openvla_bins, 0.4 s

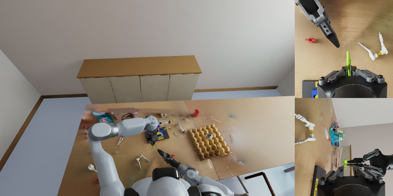R 90 422 1116, -72 -43 54, -6 -73 -68, 23. L 45 389 1157, 6 74 67, -96 23 -17, 7. Camera 1290, -2 -66 -75

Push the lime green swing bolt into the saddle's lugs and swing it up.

128 128 128 128 128 128 68 135 128 126 128 129 130 0
